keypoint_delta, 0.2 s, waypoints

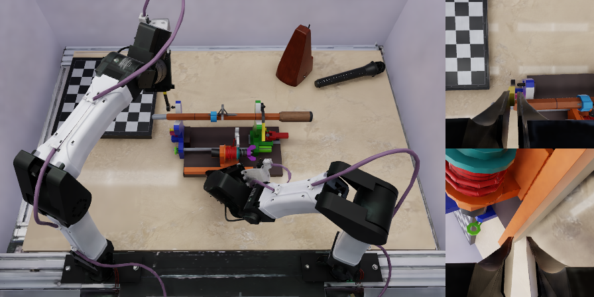R -38 910 407, -22 60 77, 33 79 -52, 14. L -160 711 577, 1 71 71, 100 0 -1, 7. Camera 957, -1 88 48, 100 1 0

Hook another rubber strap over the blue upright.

R500500500502504498499497502 L500503501491500499505500499
